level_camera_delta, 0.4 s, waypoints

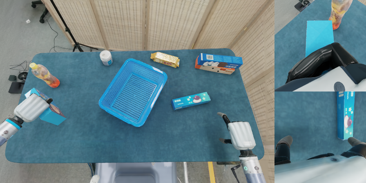R 365 694 116, -16 90 41, -11 -43 90, 105, tips 11 70 136, 4 163 140, -6 84 87, -22 83 79, -40 84 73. L -467 646 214, -37 83 42, 74 -1 68, 45, tips -8 92 122, 3 134 139, 14 80 94, 26 83 71, 44 81 67. Camera 846, -2 92 39, 100 3 0

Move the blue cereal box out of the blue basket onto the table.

L389542466500473502455t500500500i500500500
